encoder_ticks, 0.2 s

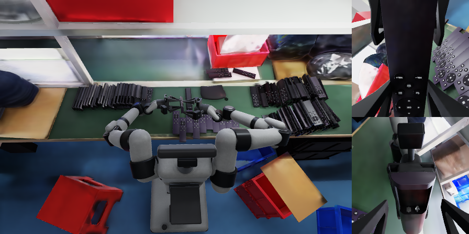R joints -43 65 -70 -112 -9 -34 0, 376 -32 216, 28 94 -21, 62 -1 79, 63. L joints -30 36 -49 -74 -6 -67 -22, 420 -8 179, -1 -100 1, -62 0 -79, 41. Camera -184 47 1194, 45 -3 -89, -4 -100 1
1554,2789,1255,777,1943,1659,2045,63,1702,2455,1492,1210,1982,1287,1798,41

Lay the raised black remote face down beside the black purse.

1552,2766,1253,778,1941,1689,2036,64,1702,2455,1492,1210,1982,1287,1798,30
